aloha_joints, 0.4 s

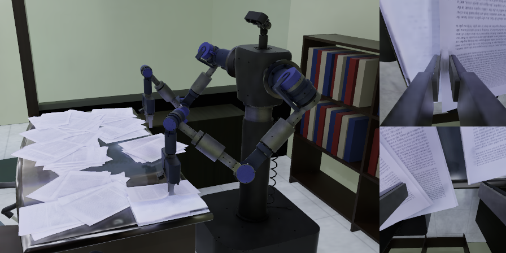R joints 119 -69 -67 -106 12 139 -3, 418 -474 99, 1 0 -100, -3 -100 0, 90. L joints 45 81 -71 -85 -30 120 -37, 525 318 75, -1 -8 -100, -6 -100 8, 10. Camera 934 1678 881, -32 -88 -34, -94 34 0
[0.793, 1.409, -1.238, -1.478, -0.528, 2.101, -0.652, 0.11, 2.072, -1.208, -1.170, -1.842, 0.213, 2.432, -0.057, 0.99]

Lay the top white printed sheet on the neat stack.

[0.858, 1.353, -1.348, -1.549, -0.454, 2.161, -0.576, 0.00, 2.067, -1.210, -1.169, -1.848, 0.214, 2.433, -0.056, 0.99]
